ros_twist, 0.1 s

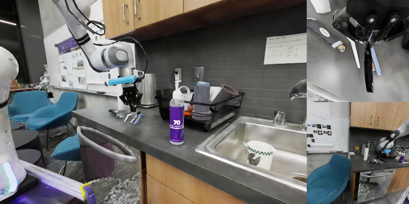R 493 -171 50, -4 -13 -99, 8 -99 13, 13. Camera -172 -570 240, 90 38 -19, 38 -92 -3

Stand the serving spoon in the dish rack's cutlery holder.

twist: {linear: {x: 0.000, y: 0.000, z: 0.000}, angular: {x: 0.00, y: 0.00, z: 0.00}}
gripper: {position: 0.000}
